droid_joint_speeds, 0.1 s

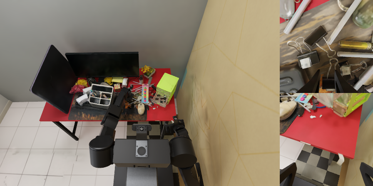R joints 21 18 -6 -121 -22 14 49, 310 -229 115, 74 26 -62, 34 -94 0, 99. L joints 46 -5 -29 42 23 -9 -75, 580 133 25, 13 -6 -99, -40 -92 0, 22. Camera -183 -16 1323, 54 3 -84, 1 -100 -3

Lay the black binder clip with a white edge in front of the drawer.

[0.00, 0.00, 0.00, 0.00, 0.00, 0.00, 0.00, 0.02, 0.00, 0.01, 0.00, -0.03, 0.00, 0.00, 0.02, 0.62]
